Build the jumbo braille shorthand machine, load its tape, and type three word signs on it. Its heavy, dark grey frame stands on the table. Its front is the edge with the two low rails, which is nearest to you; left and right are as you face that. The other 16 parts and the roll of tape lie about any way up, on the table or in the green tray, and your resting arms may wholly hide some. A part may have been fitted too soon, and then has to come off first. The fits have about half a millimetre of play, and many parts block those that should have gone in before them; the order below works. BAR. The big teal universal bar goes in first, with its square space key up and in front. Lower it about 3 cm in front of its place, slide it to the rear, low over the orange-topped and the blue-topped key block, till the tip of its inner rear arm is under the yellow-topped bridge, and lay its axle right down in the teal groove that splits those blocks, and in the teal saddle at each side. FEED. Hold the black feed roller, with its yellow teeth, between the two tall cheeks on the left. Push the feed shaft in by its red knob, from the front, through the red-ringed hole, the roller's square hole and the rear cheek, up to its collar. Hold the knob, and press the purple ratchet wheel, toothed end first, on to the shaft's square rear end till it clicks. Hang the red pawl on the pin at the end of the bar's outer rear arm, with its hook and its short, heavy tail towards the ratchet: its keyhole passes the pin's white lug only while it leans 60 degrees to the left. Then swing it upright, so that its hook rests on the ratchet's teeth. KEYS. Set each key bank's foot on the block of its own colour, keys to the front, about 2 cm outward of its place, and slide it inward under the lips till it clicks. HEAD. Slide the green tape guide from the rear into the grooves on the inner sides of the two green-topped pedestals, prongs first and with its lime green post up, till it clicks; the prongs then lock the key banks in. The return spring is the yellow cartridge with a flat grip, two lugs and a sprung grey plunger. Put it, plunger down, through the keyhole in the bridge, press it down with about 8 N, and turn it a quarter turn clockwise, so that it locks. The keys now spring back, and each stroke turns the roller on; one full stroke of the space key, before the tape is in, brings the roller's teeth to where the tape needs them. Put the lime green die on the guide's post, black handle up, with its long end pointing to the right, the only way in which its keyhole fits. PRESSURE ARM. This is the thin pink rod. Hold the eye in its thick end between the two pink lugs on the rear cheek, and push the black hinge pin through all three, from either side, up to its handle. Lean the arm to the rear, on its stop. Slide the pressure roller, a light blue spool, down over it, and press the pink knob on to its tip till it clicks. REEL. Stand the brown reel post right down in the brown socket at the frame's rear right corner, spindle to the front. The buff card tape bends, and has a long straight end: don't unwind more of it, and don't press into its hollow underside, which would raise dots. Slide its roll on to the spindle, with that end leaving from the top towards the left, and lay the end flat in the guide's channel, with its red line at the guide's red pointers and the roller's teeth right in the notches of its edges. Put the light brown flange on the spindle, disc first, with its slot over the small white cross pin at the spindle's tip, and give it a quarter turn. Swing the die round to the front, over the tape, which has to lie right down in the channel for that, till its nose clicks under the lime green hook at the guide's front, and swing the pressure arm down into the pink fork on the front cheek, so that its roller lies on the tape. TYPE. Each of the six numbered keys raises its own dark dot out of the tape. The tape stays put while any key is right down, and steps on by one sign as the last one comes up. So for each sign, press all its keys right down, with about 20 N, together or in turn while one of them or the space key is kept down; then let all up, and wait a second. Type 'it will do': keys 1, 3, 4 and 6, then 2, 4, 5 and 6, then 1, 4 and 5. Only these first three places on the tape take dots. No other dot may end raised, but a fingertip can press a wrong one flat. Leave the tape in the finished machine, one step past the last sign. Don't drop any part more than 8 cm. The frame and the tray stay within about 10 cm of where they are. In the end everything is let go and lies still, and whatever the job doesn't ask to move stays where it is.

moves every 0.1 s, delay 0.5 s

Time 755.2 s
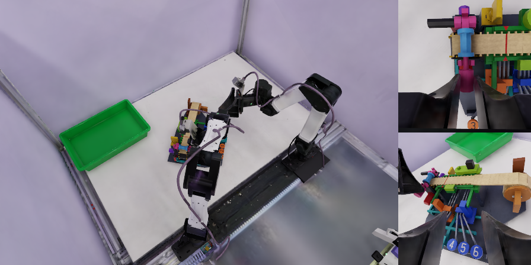C557 R522723427401503485487532594051 L492737383432572514519499598022

L501509498497500499500
L502509498497500499500
L503509498497500499500
L503509498497500498500
L502508498497500498500
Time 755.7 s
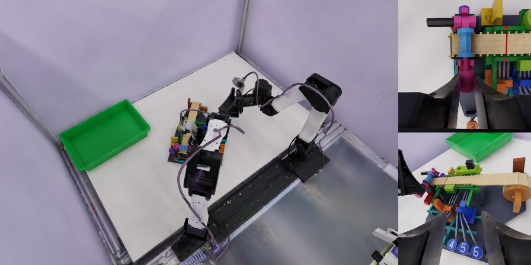C557 R522723427401503485487532594051 L492738383431571514518499598022

L502508498497500498500
L503508498497500498500
L503508498497500498500
L503508498497500498500
L502503499499500499517
L501499500500501500517
L501493500501501500514
L501483500
L502472499
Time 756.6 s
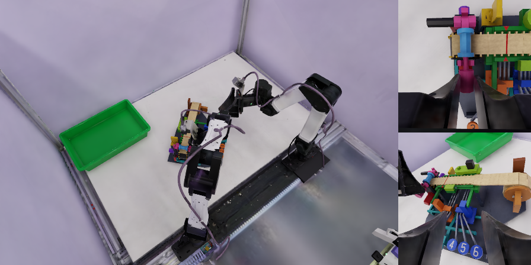C557 R522723427401503485487532594051 L492738383430571514518499598022

L503462498
L504454501503500501500
L503451504504500501500
L496447512506500504500
L489444519508501507500
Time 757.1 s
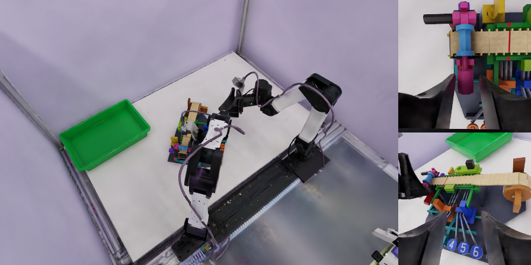C557 R522723427401503485487532594051 L492740383431571512518500598038

L484448537508500511500
L481454551506500515500
L478470557503499516500
L475485554499499516500
L474495540496499516500
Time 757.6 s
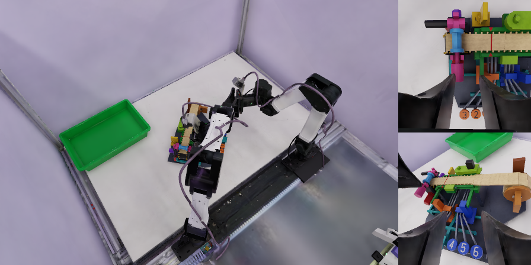C557 R522723427401503485487532594051 L495728387432571516518495598038

L476496532496499515500
L478497522495500514500
L479497515495500513500
L480497509495500511500
L481496505495500510500
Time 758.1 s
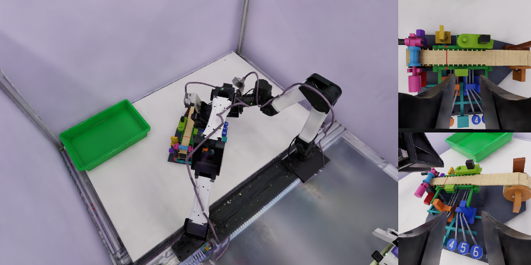C557 R522723427401503485487532594051 L492722410425563521517488598038

L483494503496500509500
L484492502496500509500
L485490502497501508500
L486489502497501508500
L486489500497501507500
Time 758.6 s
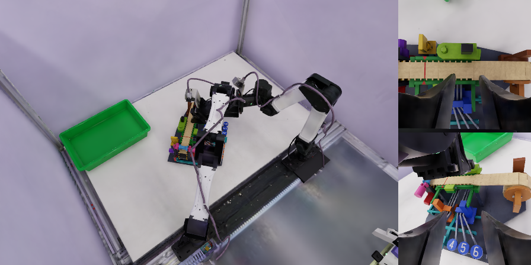C557 R522723427401503485487532594051 L489729419420557517517494598038

L486488501498500507500
L487487500498500506500
L487483499499500506500
L487481497499500505500
L488479496500501505500
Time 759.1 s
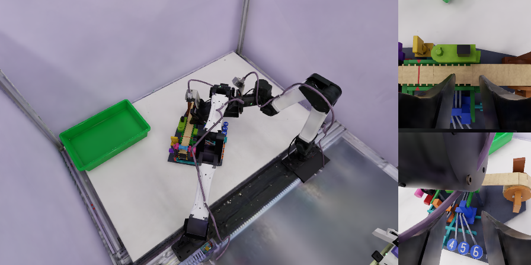C557 R522723427401503485487532594051 L487734421417554515517499599038

L488479497500501505500
L488479497500501505500
L490476499502500504500
L493477500503500503500
L496479500503500501500
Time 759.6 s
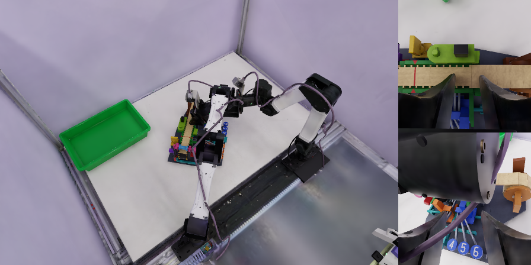C557 R522723427401503485487532594051 L487736422417553514517501599038

L499487499
L501493498
L501496499
L501498500
hold
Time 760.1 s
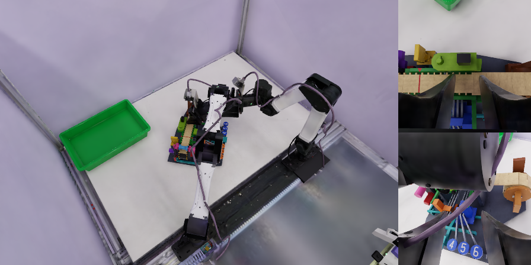C557 R522723427401503485487532594051 L484734422414550513517503598038

hold
hold
hold
hold
hold
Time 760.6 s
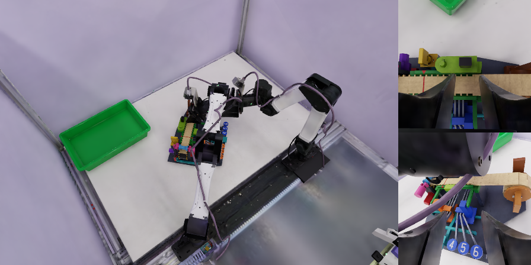C557 R522723427401503485487532594051 L483731421414549513517503598038

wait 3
L499501500
L497501500
L495503500
L492506500
L490511501500501499500
L489514502
L489515504
L490512508
L492513508
L493515505
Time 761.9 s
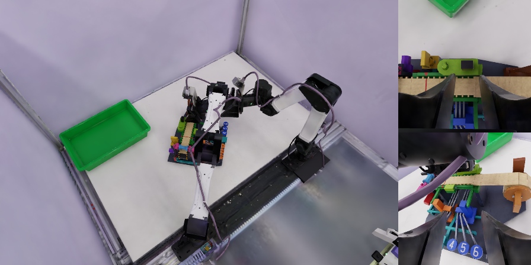C557 R522723427401503485487532594051 L482730421414549514517502599038

L496513504
L499510503
L501507502
L501507501
L501508500
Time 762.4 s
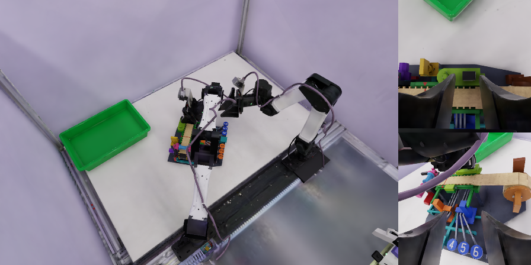C557 R522723427401503485487532594051 L478732421414549514517501599038

L501508500
L501507500
L501505500
L500503500
L500502500
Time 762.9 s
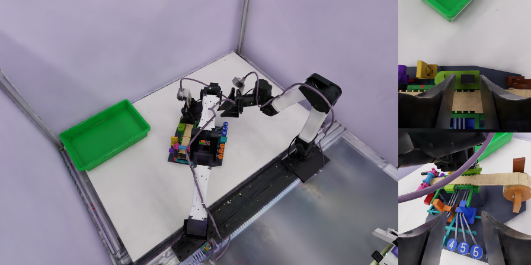C557 R522723427401503485487532594051 L477733422414549515517501598038

hold
hold
hold
L499500500500499501461
L500500500500499501461
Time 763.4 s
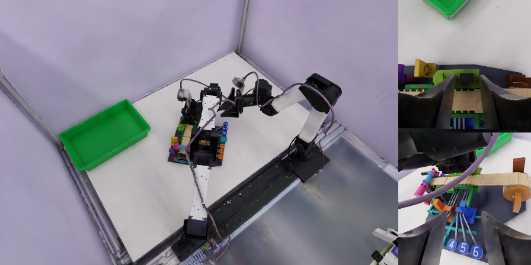C557 R522723427401503485487532594051 L477735422415550515518502598038

L499500500500499501474
L499500500500500501481
L500501500500500501481
L500501500500500501481
hold
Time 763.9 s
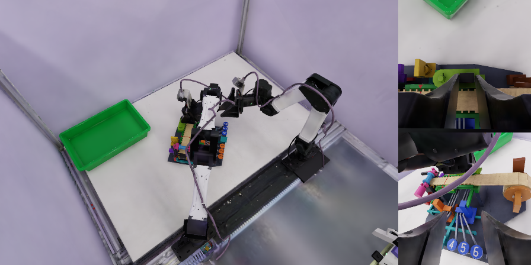C557 R522723427401503485487532594051 L477735422415550515518501598023

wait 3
L500501500500500499490
L500500500501500498490
hold
L500500499501500497490
L499500499502500496490
L499499499502500495490
L499499499502500495490
L499500499502499495490
L499500499501499495490
L499500499501500495490
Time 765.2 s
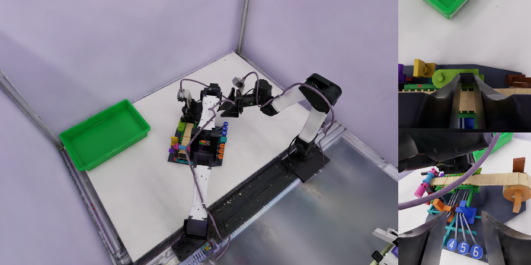C557 R522723427401503485487532594051 L477735422415550515518501598020

L499500499502500495490
L500500499502500496490
L500501499501500497490
hold
L500501499500501498490
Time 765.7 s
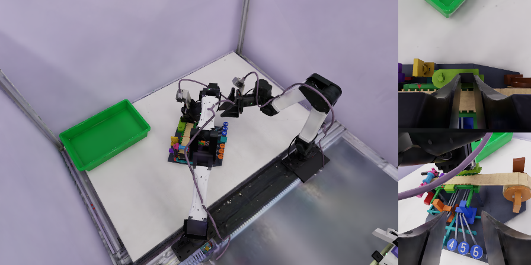C557 R522723427401503485487532594051 L477734422416552516518498598020

hold
L502501499500502499490
L503501500
L503501499
L503501500
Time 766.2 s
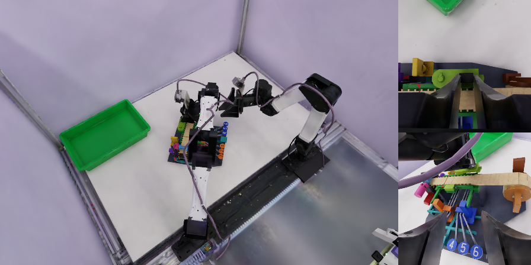C557 R522723427401503485487532594051 L477734422418555517518496598020

L503501499
L503501499
L503501499
L503501499
L503501499
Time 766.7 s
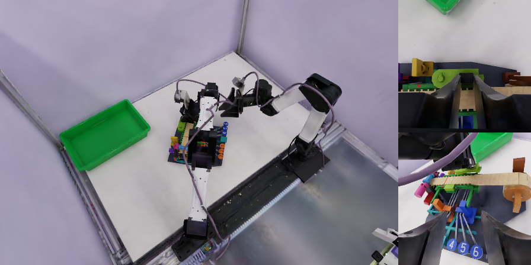C557 R522723427401503485487532594051 L477734422419555519519495598020

L502501499
L502501499
L502501499
L502501500
L502501500
L502501500
L502500501500501499490
L502500501
L502501500500502499490
L502501500
L502501500499503500490
L502500501
hold
L501500500499502500490
hold
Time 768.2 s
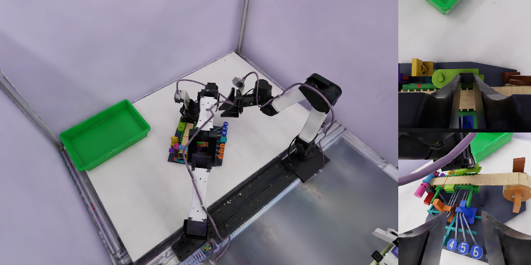C557 R522723427401503485487532594051 L477734422419555519520495598020

L501500499500502500490
hold
L501500500500502500490
hold
L500500500500502500490
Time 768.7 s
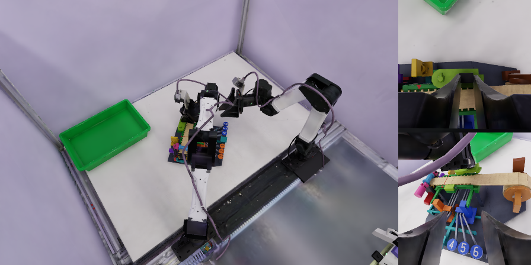C557 R522723427401503485487532594051 L477734422420556521522495598020

hold
hold
L501500501500502500490
hold
L501500499500503500490
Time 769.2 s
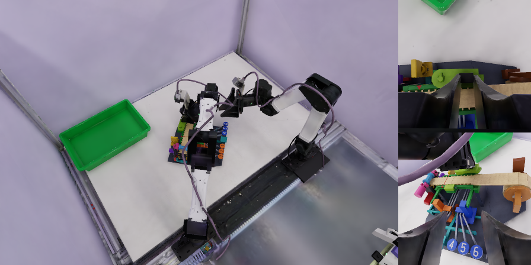C557 R522723427401503485487532594051 L477734422420556522524495597020

hold
L501500499500503500490
hold
L501500500500503500490
hold
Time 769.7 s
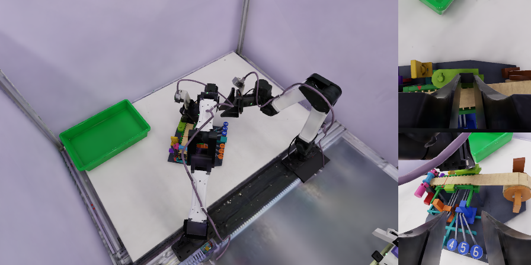C557 R522723427401503485487532594051 L478734422421556524526495596020

L500500500500503501490
L501500501
L501500500500503501490
hold
L500500499499503501490
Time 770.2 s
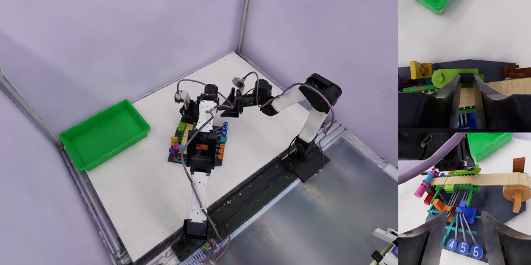C557 R522723427401503485487532594051 L478734422422556527529495596020

L500500499499503501490
L500501499499503501490
L500500499500503501490
L500501499499503501490
L500501499499504501490
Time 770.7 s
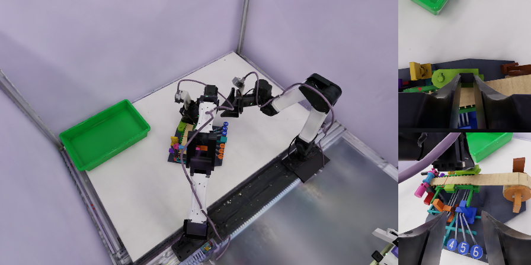C557 R522723427401503485487532594051 L478734422423556530532495595020

L501501499499504501490
L501500499499504501490
L501500499499504501490
L500500499499503501490
L500500499499503501490
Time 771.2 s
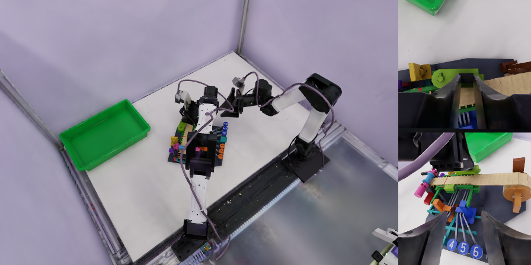C557 R522723427401503485487532594051 L478734422424556532535494594020

L501500499499503501490
L501500499499504501490
L501500499500504501490
L501500499500504501490
L501500499499504501490
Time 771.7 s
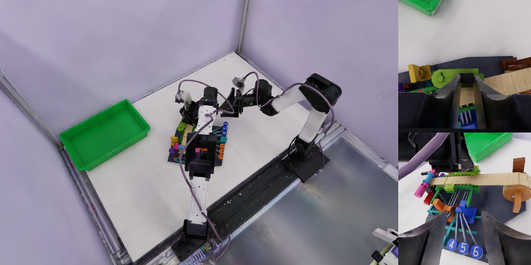C557 R522723427401503485487532594051 L479734422425556536540495592020

L501500499499503501490
L500500500499503501490
L500500499
hold
hold
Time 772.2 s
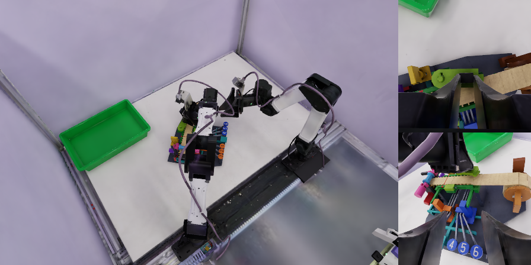C557 R522723427401503485487532594051 L479734422427556539544495590020

hold
hold
L500500500500501501490
hold
L501500499500503501490
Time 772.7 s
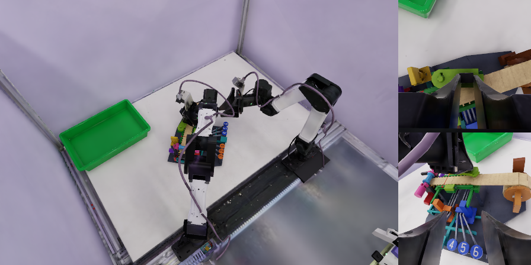C557 R522723427401503485487532594051 L480734422428556541547496588020

L501500499500503502490
L501500499500504502490
L501500499499505502490
L502500499499505502490
L502500500499506502490
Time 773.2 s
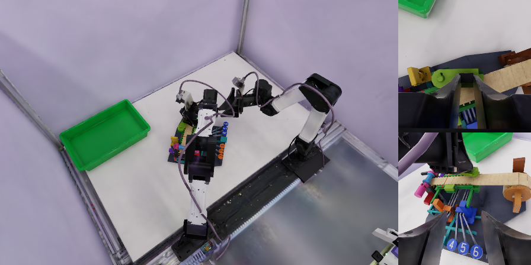C557 R522723427401503485487532594051 L480734422428556542548496588020

L502500499499507502490
L502500499499508503490
L501500499499508503490
L500500499499509503490
L501501499499511503490
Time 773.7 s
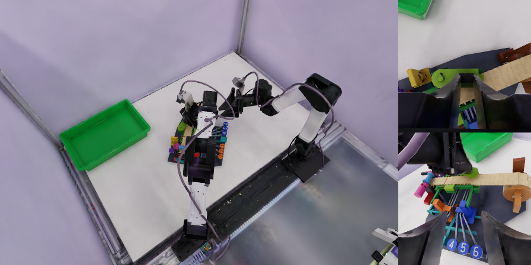C557 R522723427401503485487532594051 L480734422430555546553496585020

L502501499499512504490
L505500499499515504490
L505500499499517505490
L506500498499520504490
L507500498499522504490
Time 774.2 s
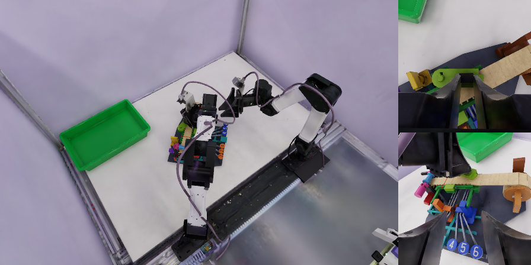C557 R522723427401503485487532594051 L481734421434554553561497579020

L507500497499523503490
L507500497499524503490
L506500497499524503490
L506500496499523503490
L505500496499522502490
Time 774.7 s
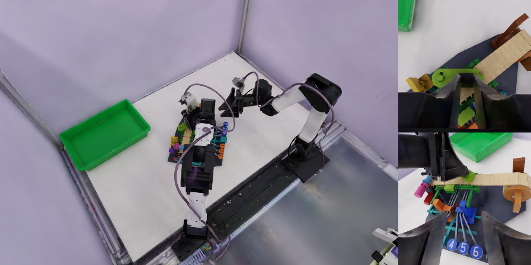C557 R522723427401503485487532594051 L483734420444552565575498566020

L504499496500520502490
L504499497500519502490
L503500497500518502490
L503499497500517501490
L503499497501516501490
